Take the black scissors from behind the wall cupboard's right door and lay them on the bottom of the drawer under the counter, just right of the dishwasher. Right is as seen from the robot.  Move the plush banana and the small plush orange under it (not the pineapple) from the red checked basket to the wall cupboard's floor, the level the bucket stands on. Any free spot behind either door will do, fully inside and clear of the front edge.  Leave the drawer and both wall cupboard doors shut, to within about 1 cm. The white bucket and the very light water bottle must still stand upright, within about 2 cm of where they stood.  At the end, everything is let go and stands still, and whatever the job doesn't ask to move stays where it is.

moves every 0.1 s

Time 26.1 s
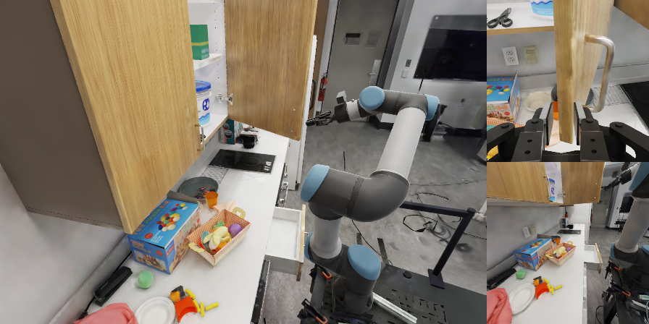C530 R570597505417542536540500592020

R497496489498507498500
R496494485498509497500
R496494486498509497500
R498496489499507498500
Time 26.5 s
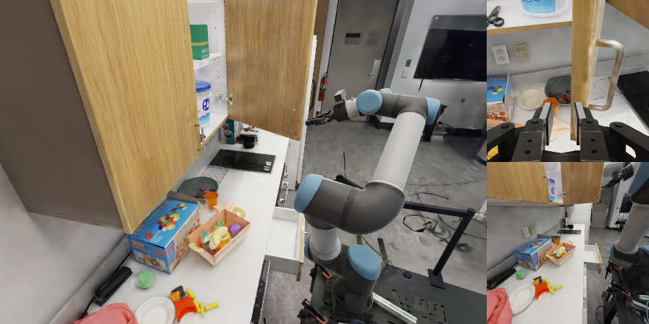C530 R568595501422545543549500587020

R494488489498511498500
R490479489497515497500
R486470486496520496500
R486470486496520496500
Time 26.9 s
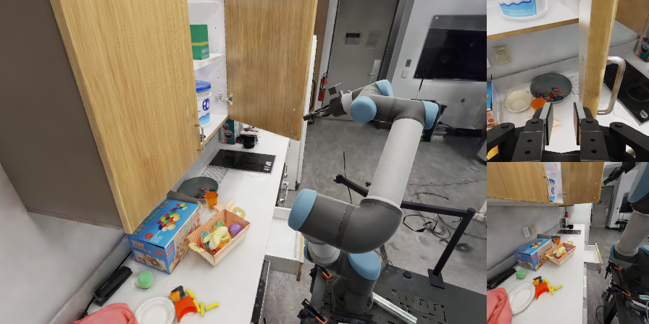C530 R564587497433550556564500577020

R486470485496520496500
R486471486496519496500
R491482491498512497500
R495492496499505499500
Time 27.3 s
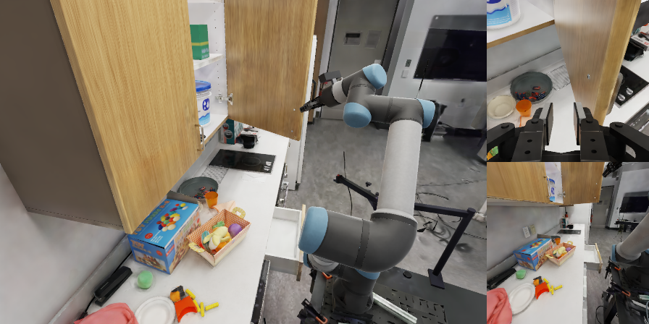C530 R560578493448555565578500562020

hold
hold
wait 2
R498501501
R492502503499497500500
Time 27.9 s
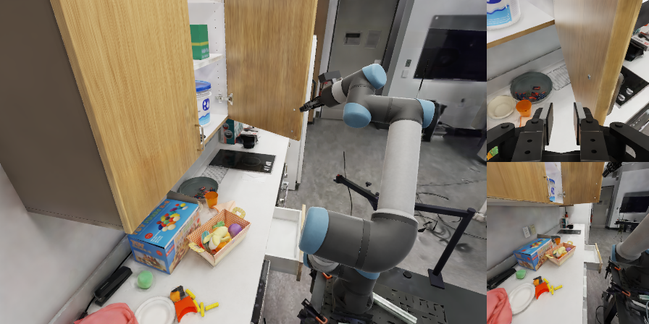C530 R559578493447555565578500563020

R483503507499494499500
R471504511499491499500
R459505513499489498500
R446507513498487499500
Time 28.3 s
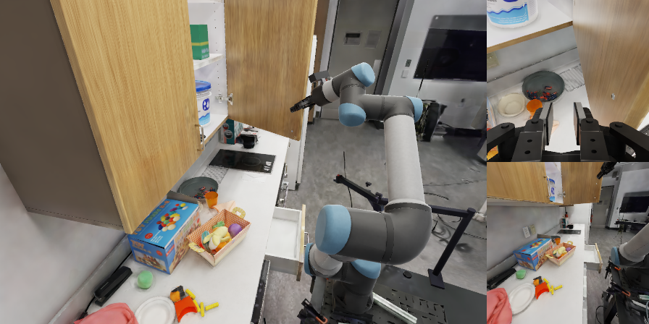C530 R548580496441556558570500571020

R434510511498486498500
R423512507499486499500
R414514500500485499500
R410515492500486500500
